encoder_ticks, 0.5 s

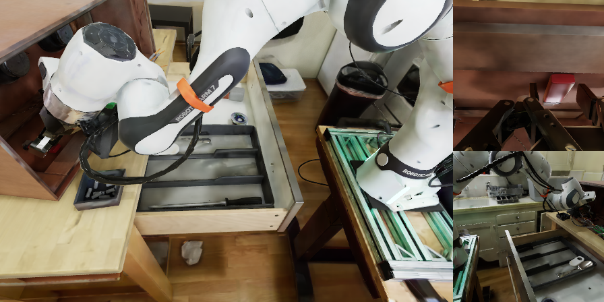R joints 1 51 0 -78 -26 172 29, 891 38 25, 69 -5 -72, 7 100 0, 48. Camera 494 381 414, -3 -67 -74, -100 -2 6
2063,2630,2044,1160,1755,3999,2377,48

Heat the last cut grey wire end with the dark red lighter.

2069,2635,2037,1165,1753,4007,2385,0
